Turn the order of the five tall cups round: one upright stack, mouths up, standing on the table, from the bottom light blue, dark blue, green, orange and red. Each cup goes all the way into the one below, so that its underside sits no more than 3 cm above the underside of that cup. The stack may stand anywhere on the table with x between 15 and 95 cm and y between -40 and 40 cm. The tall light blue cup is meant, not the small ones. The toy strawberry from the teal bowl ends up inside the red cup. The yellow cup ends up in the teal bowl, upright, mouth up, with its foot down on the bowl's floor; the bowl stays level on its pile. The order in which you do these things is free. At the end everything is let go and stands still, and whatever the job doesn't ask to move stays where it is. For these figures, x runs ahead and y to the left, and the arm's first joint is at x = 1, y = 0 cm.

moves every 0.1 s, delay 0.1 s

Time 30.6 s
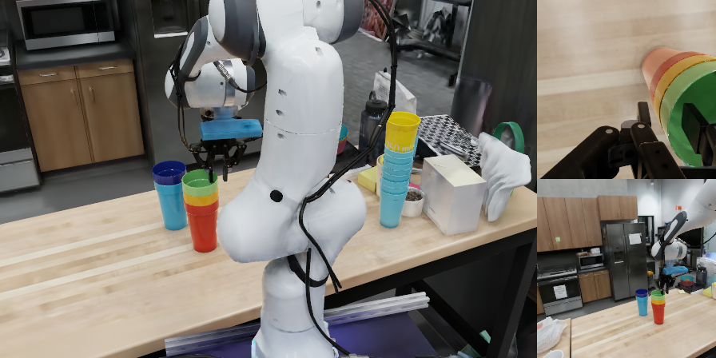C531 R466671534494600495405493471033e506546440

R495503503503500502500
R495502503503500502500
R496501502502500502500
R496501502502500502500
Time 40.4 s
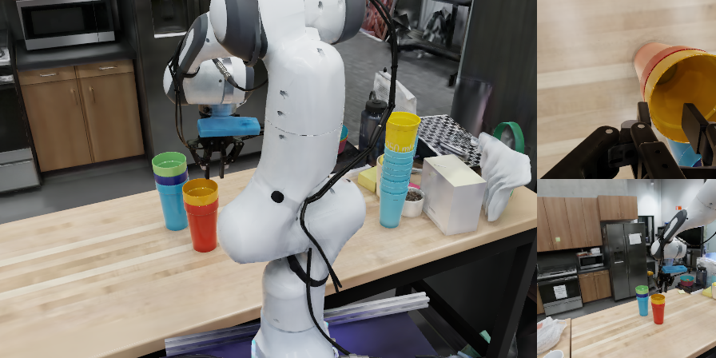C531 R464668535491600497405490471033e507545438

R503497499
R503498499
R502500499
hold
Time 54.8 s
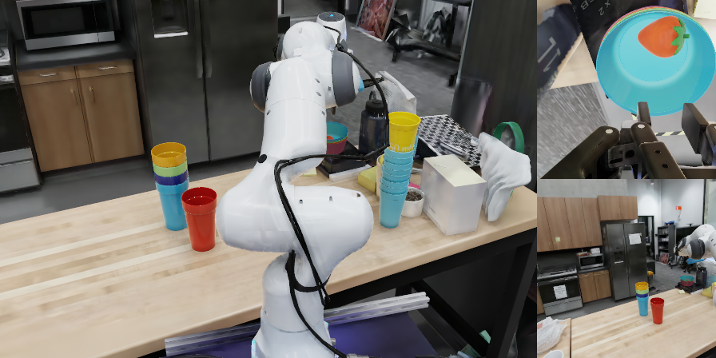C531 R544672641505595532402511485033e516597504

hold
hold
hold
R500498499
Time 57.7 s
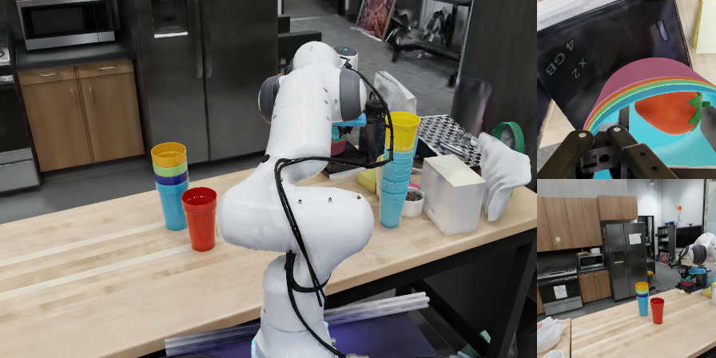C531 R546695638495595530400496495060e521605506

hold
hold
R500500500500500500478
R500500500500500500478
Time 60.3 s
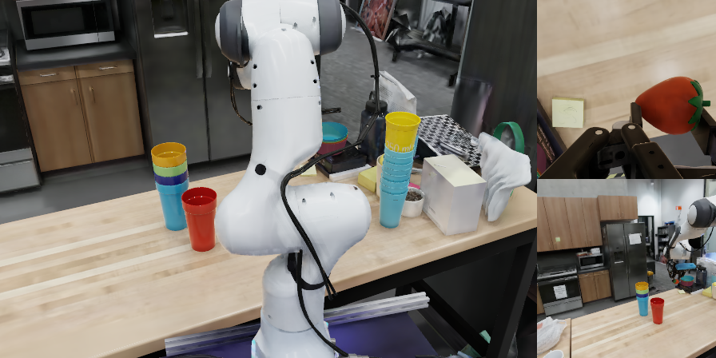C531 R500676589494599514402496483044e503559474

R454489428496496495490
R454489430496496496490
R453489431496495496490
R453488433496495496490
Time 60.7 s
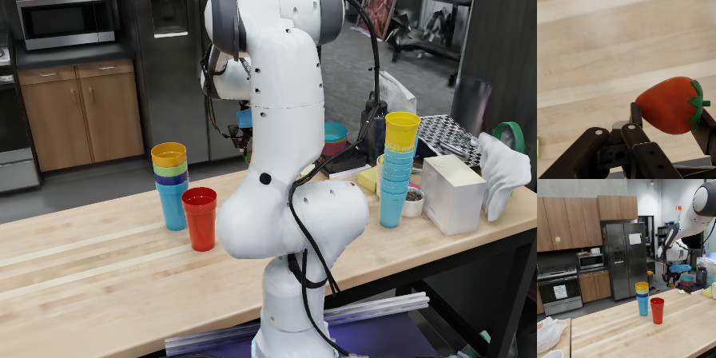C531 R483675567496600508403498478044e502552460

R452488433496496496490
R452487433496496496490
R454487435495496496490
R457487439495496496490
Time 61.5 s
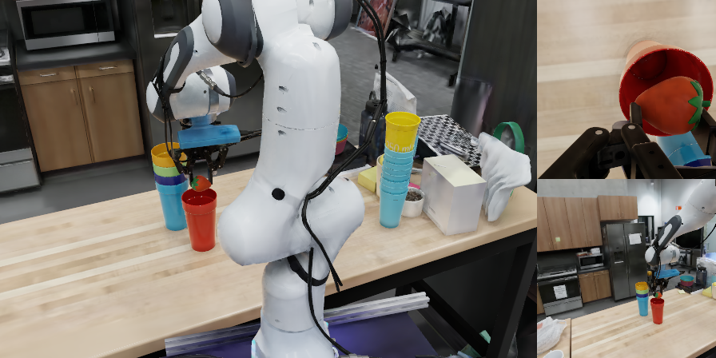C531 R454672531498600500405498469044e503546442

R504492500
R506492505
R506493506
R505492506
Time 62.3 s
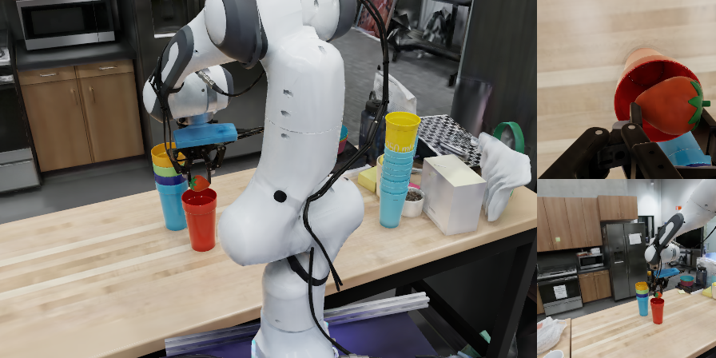C531 R455670531500600500404500470044e504546439

R498501501
R498502500
R498503500
R499503500
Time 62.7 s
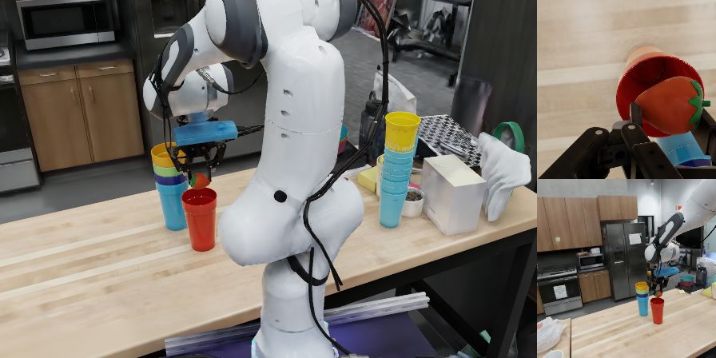C531 R455670531500600500405500470044e504546440

R499503501
R499503501
R499502501
hold
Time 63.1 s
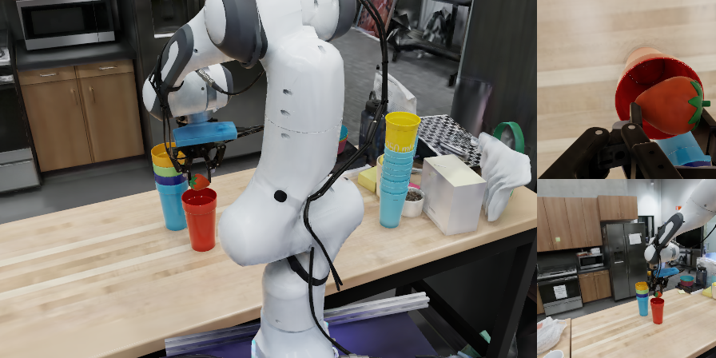C531 R455670531500600500405500470044e504546440

hold
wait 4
R498511502
R496522504
R496534505
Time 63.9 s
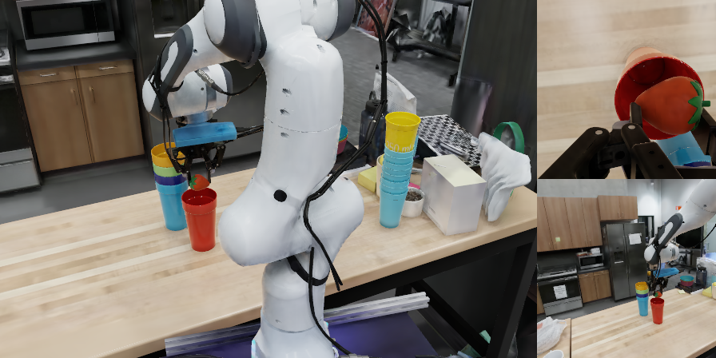C531 R455673532501600500405500470044e502546443

R496542504
R494544502502500497490
R491543499503500493490
R485529495505500488490
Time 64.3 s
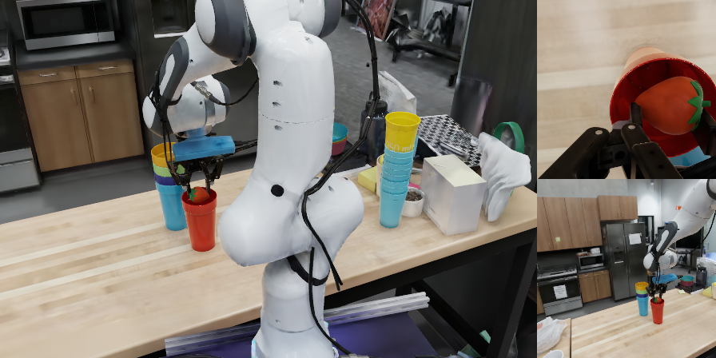C531 R454685532506600501405506470044e498548449

R478516493506500484490
R472505494507500482490
R471499494507500480490
R473499494506500478490
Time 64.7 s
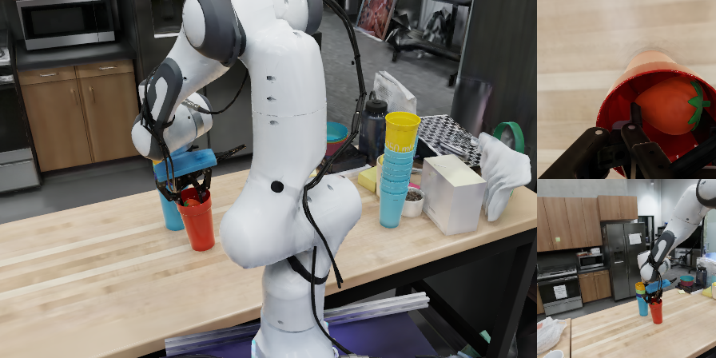C531 R448687530521597508407523471044e492550453

R475501495506501478490
R475504495506501478490
R476507495505501478490
R476510495505501477490
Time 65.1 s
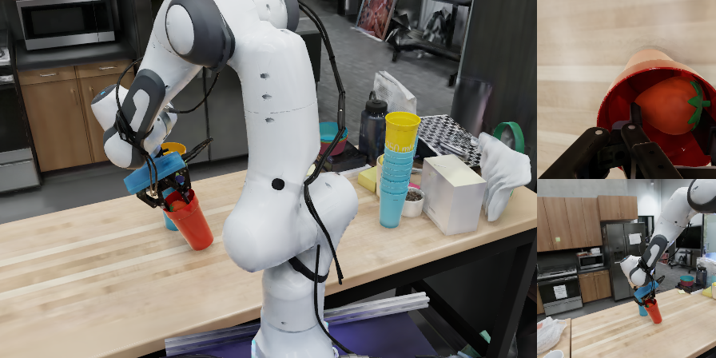C531 R441687528542589515415545473044e484554456

R476511495505501477490
R475513496505501477490
R475515496505500477490
R477515496505500479490
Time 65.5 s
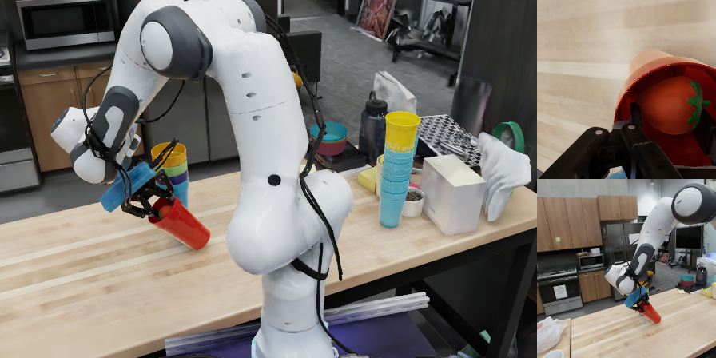C531 R435689526561576521427564478044e471561460

R479515496504501480490
R486512498502501486490
R491508499500501492490
R497504501499501496490
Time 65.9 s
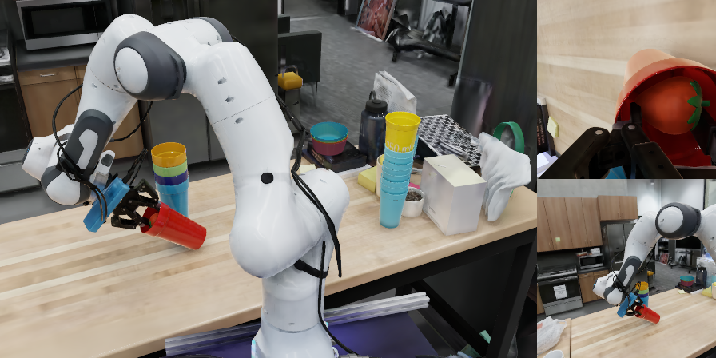C531 R429693525572565524438576482044e461570463

hold
R502497499
R502498498
R502499497
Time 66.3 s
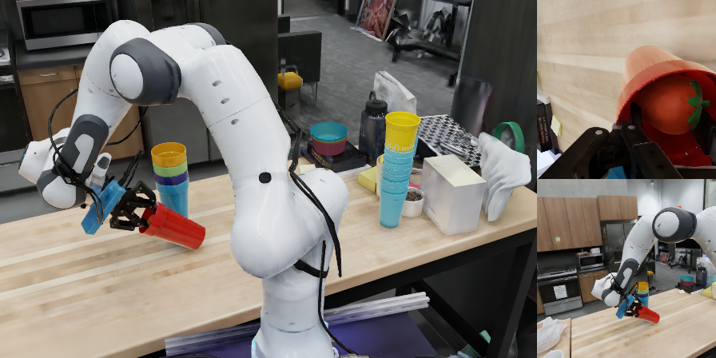C531 R429693526573564524439577483044e459572463

R501500497
R501501497
R500501497
R500501497
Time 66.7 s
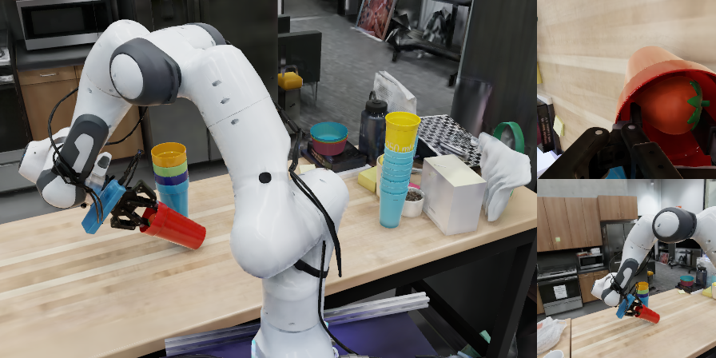C531 R430693526574563524439577482044e459572463

R500501498
R500501498
hold
R500501498499500501537
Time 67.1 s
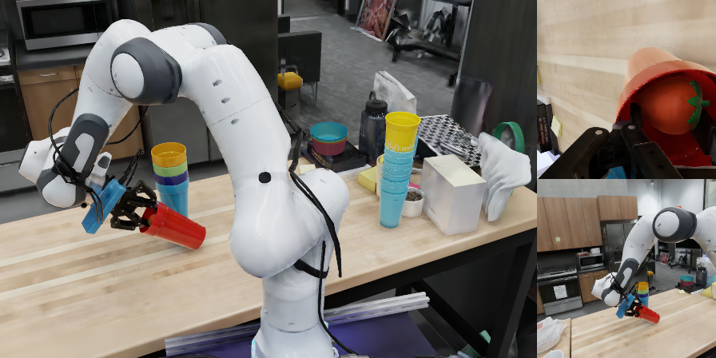C531 R430693525574563524439577481044e460572464

R500500498499500501537
R500500498499500501537
R500500499500500500529
R500499500500500500525
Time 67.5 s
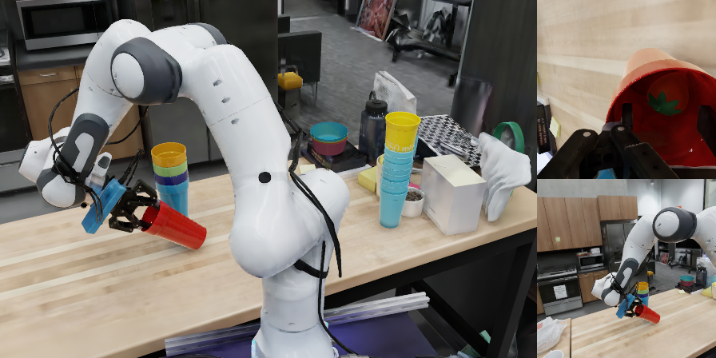C531 R430693525574564523439577481056e460572464

R500499500500500500525
R500499500500500500524
R500499500500500500524
R506493501498500508525
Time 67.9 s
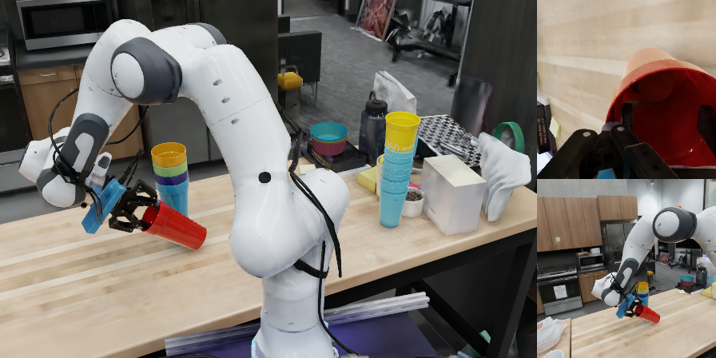C531 R430693525574564523439577481056e461571464

R513488503496500515524
R522483506494500524524
R529480507492500530524
R535479505492499532524
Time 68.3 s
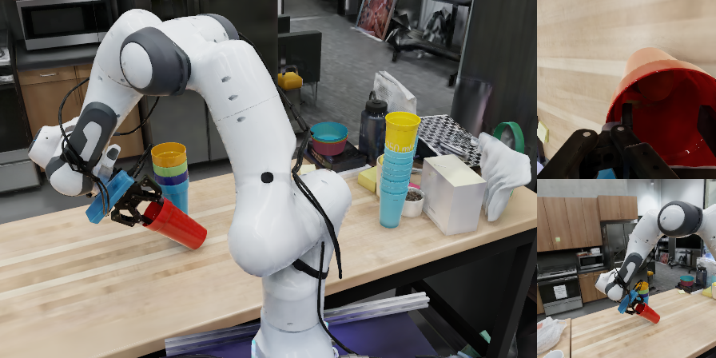C531 R433690529560579516425562477056e471563462

R538480503492499533524
R540482499493499532524
R540484498494499532524
R540482499494498532524
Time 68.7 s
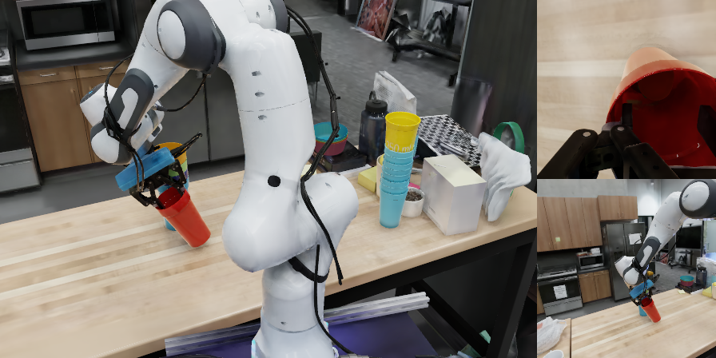C531 R442686532536593508411536473056e486554457

R540479499494498531524
R534460499496499527524
R527443499498499522524
R516429497500499515524
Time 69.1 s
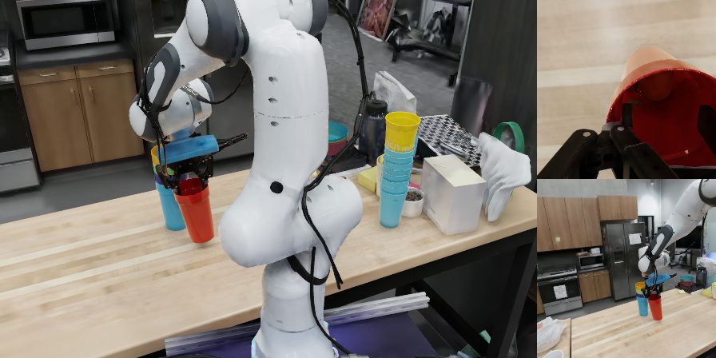C531 R452675535506600500404505471056e499548446

R508422493501499509524
R505420490500499504524
R503420492500499502524
R502420495500499501524
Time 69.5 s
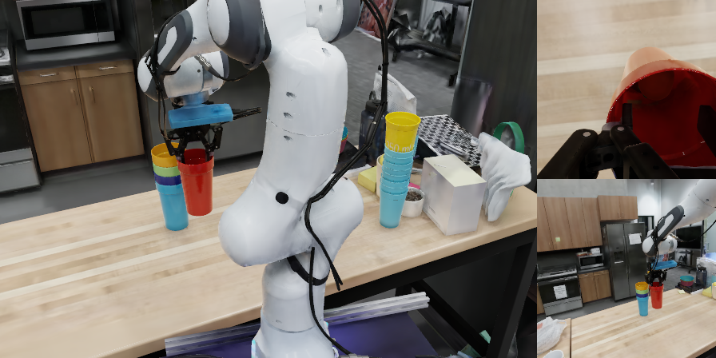C531 R454655533500600500404500471056e506545436

R502422497500500500524
R496425504500500500524
R489428510499500500524
R475446526499500499524
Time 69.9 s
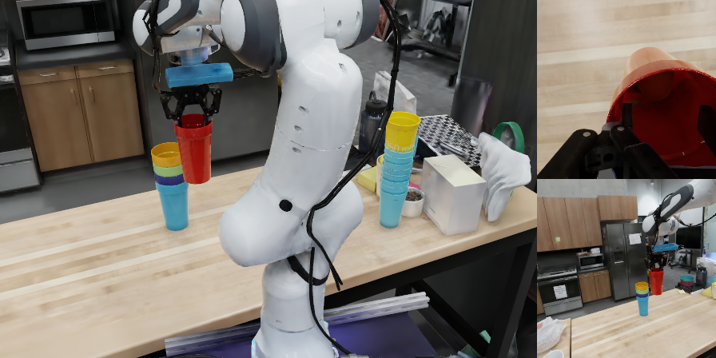C531 R453631534499600501405500470056e510545430

R462463541499500499524
R453484552498500499524
R449500560497501498524
R453508557497502497524
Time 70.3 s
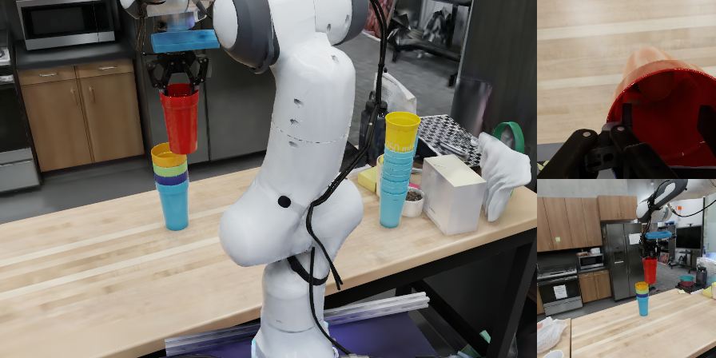C531 R443620543498600503405499468056e505546437

R459509552497503497524
R472506536498503498524
R483501522498504498524
R492498511499504498524
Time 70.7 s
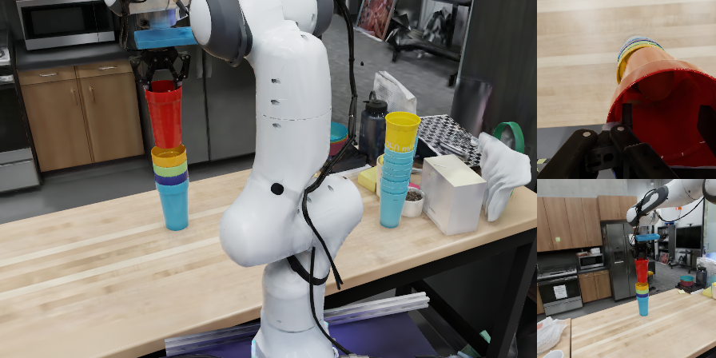C531 R433623555499600500406499467056e497549450

R496496506499504498524
R497497503500504499524
R497499503500504499524
R498501503500503499524
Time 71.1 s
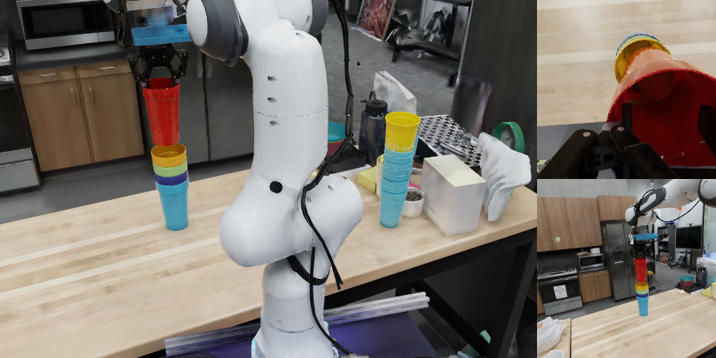C531 R433622555499600500405499469056e495549452

R499502503500502499524
R501502503500501499524
R502501502500500499524
R503500502500500499524
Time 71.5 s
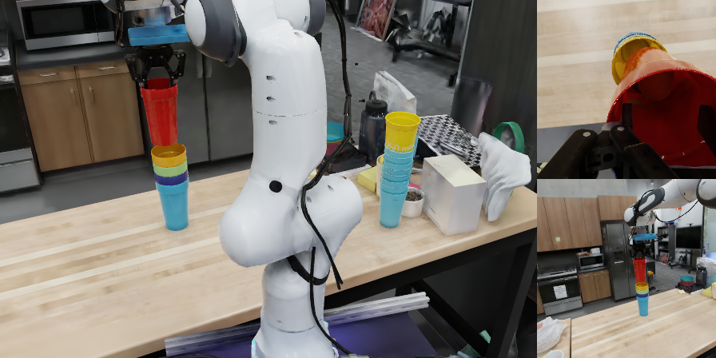C531 R432623556499600500404499470056e495550453

R503499501500500499524
R502499500501500499524
R502500500501499499524
R501500500501499499524
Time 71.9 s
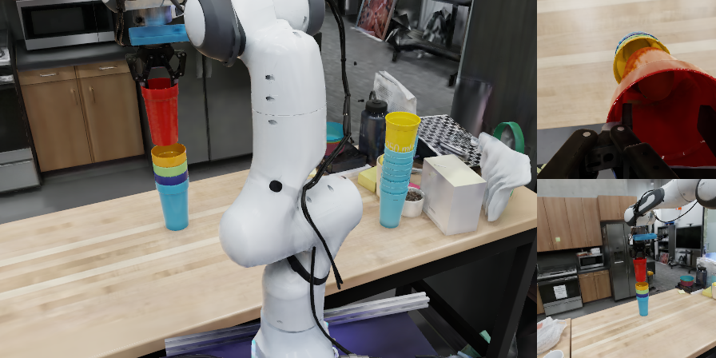C531 R432623556500600500404500471056e495550453

R502500500501500499524
R502500500500500500524
R502500500500500500524
R501500499500500500524
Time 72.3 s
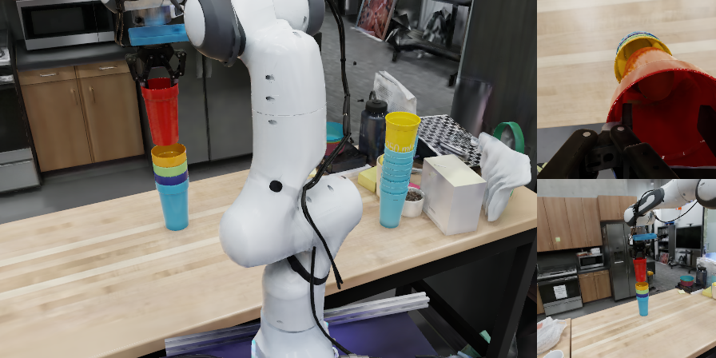C531 R432623556500600500404500470056e495550453

R501500499500500500524
R500500499500500500524
R502509500500500496524
R504518501501500493524
R503531501500501493524
R501540500500501496524
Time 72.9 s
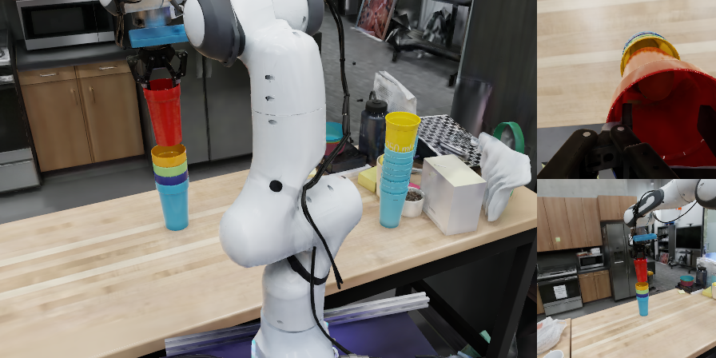C531 R434625556505600501405505470056e494550454

R499551500500500498524
R499558502501500500524
R499561502502500501524
R499561501502500501524
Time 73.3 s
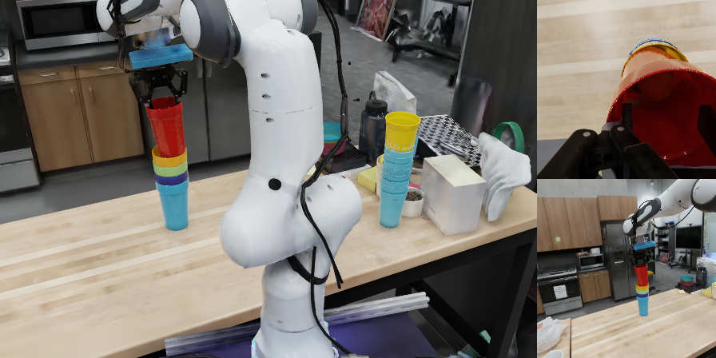C531 R433640556508600499405507470056e492552457

R500553501502501501524
R500545501502501501524
R500534501502501501524
R501527501502500501524
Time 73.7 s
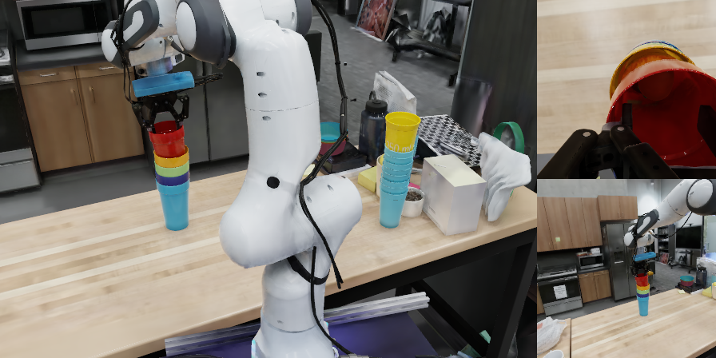C531 R433654556508600499405507470056e490553459

R501522501502500501524
R501519501502500501524
R501514501502501501524
R501510501502501501524
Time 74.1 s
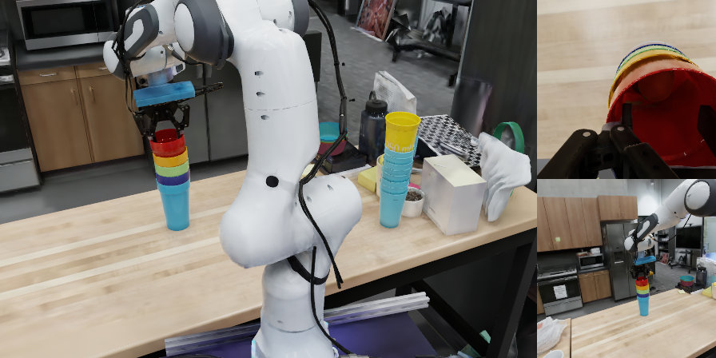C531 R433658556508600499405507470056e489554460

R501507501502501501524
R501506501502500501524
R501506501502500501524
R501505501501500501524
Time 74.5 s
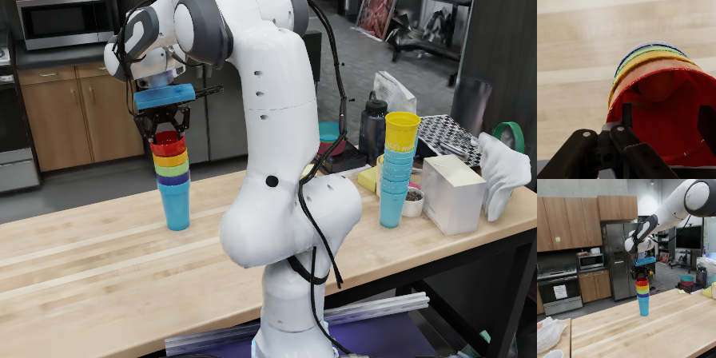C531 R433659556508600500405507470056e489554461

R501503500501501501524
R501500500501501501524
R501499500500500500524
R501498499500500500524
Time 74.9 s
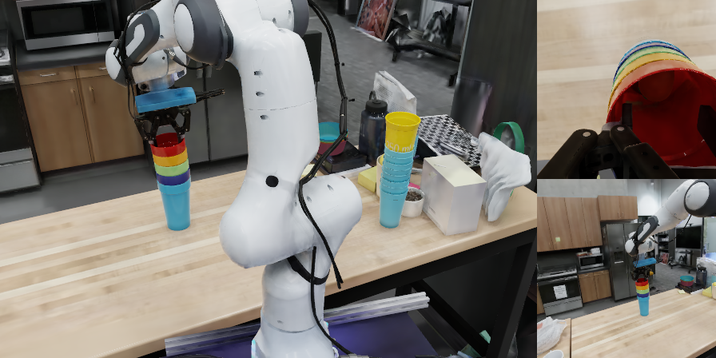C531 R433661557507600501405507471056e489554460

R501498499500500500524
R501498499500500500524
R501498499500500500524
R501498499500500500524
R501498499500500500524
R501498499500500500524
R501499499500500500524
R500500499500500500524
R500500500500500500524
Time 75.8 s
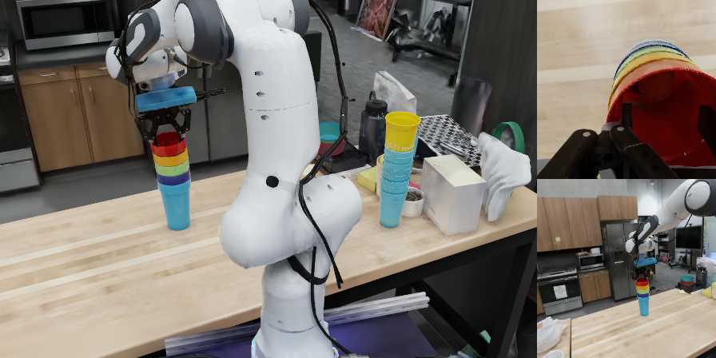C531 R433660556507600501405507471056e490554460

R500501500500500500524
R500501500500500500524
R500500500500500500496
hold
hold
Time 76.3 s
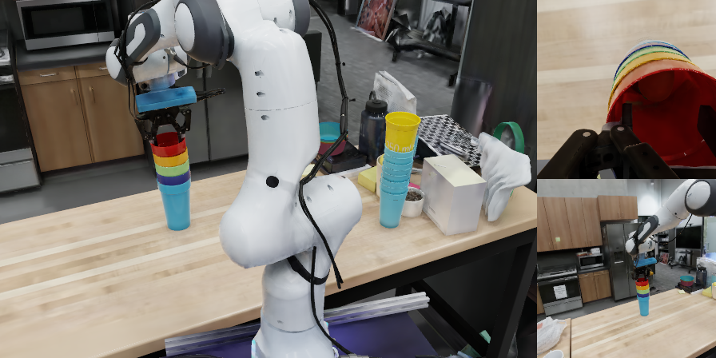C531 R434660556507600501405507471056e490554460

hold
hold
hold
hold
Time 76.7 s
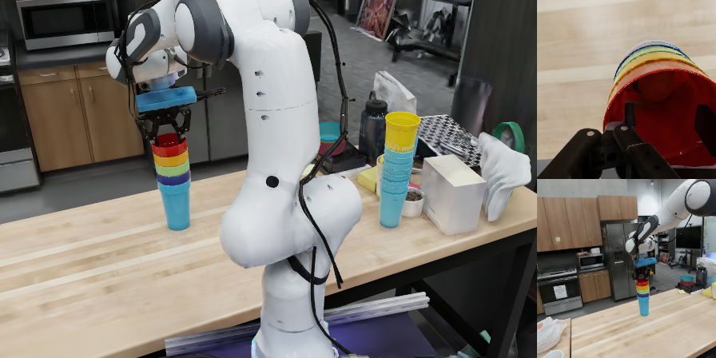C531 R434660556507600501405507471052e490554460

hold
R500482500500500500480
R501463500500500500480
R519452500501500500483
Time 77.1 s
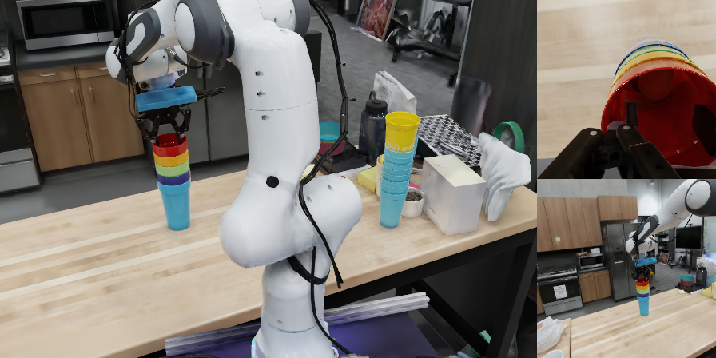C531 R433658557506600502405507471040e491553458

R537447498501499500493
R558458498502499500500
R572472495502498500500
R579485491502497500500
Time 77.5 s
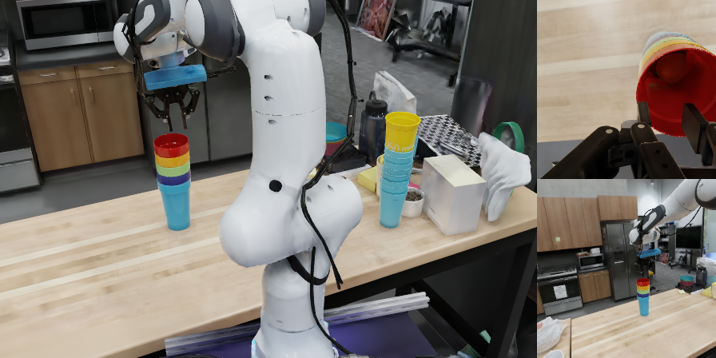C531 R446644559506600506404507473033e497549451

R579492489503497501500
R576494490504496501500
R574494491505496502500
R573493492505496502500
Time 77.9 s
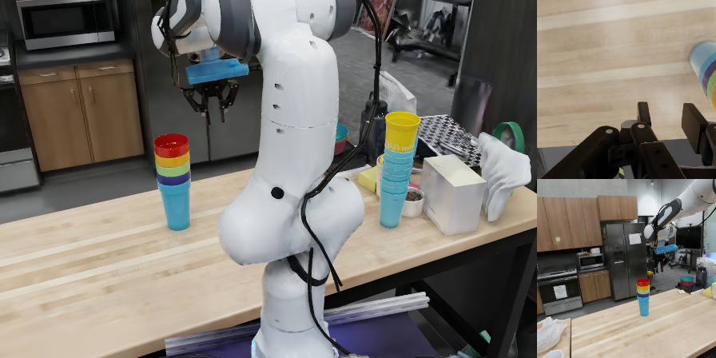C531 R470641558506599509404508473033e506546442

R573492493506496502500
R573492494506496502500
R573492495506496502500
R572491496506496502500
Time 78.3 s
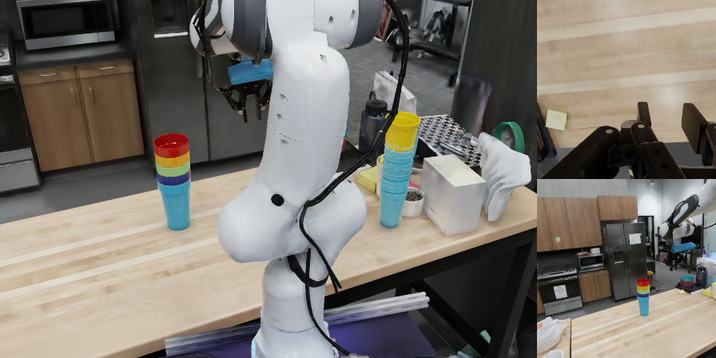C531 R493639557505599514404508473033e512545433

R572491497506496501500
R572491497506496501500
R572491498506496501500
R573491498506496501500
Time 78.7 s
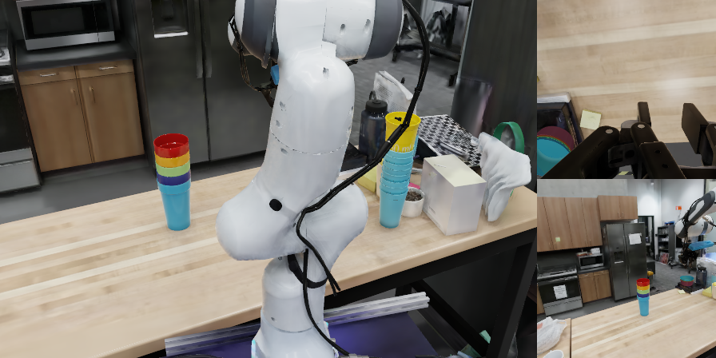C531 R516636556503598519404508473033e517545427

R574491499506496501500
R574490500507496501500
R574490501507496501500
R573490501506496501500
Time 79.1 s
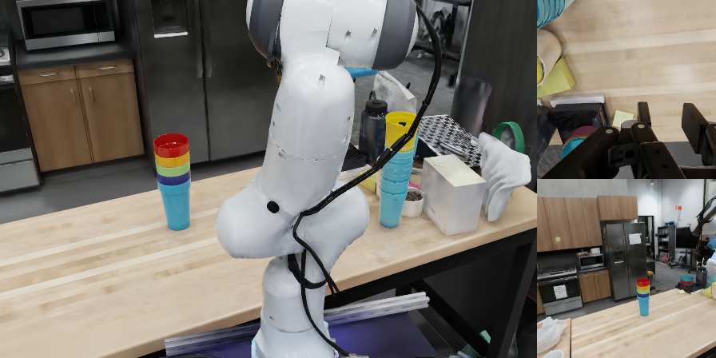C531 R539634555503597524404510473033e520546424

R572490502506497502500
R570488505506497502500
R570486507506497502500
R563487510505497501500
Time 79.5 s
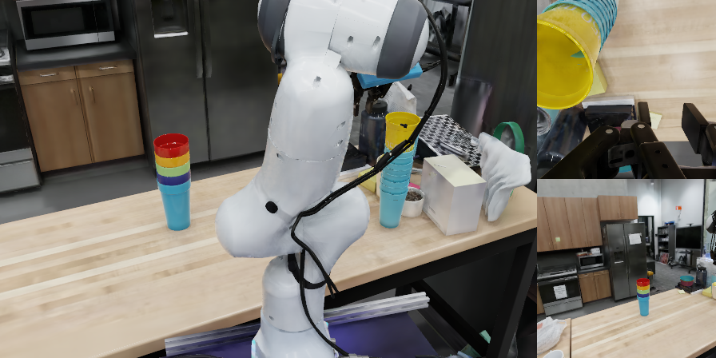C531 R560632552501595530404509472033e523546423

R556490512503498500500
R537493514
R521495515
R510496514
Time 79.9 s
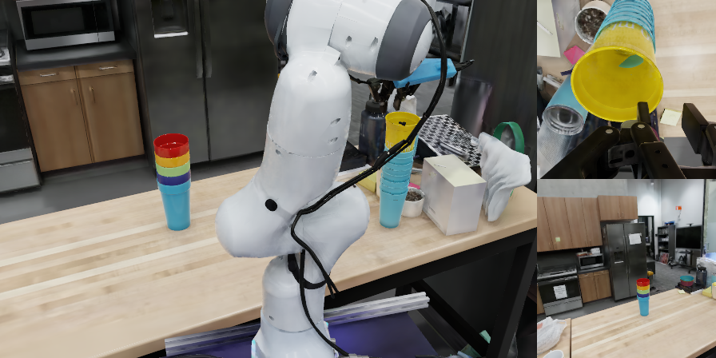C531 R572631552500595532404509473033e524546425

R506496513
R505496511
R503497507
R501499503
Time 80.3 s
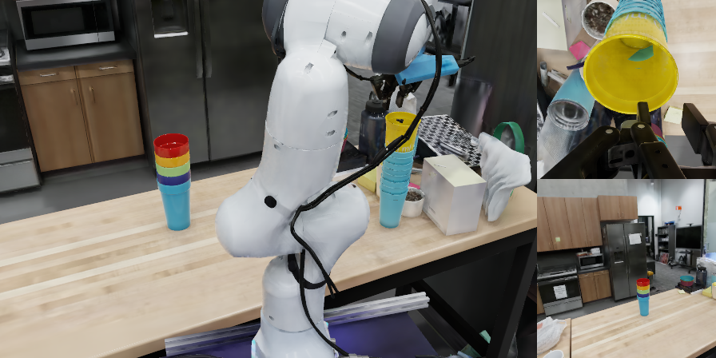C531 R574630556501595533405511471033e523546428

hold
R498500497
R498499496
R498499496
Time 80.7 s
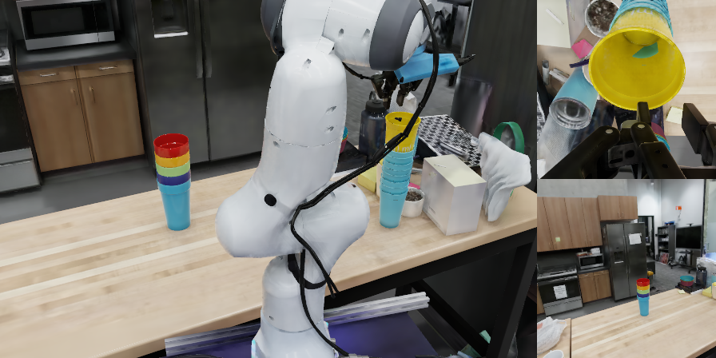C531 R574630556501595532405511471033e523546430

R498499497
R497499498
R497498498
R497498498
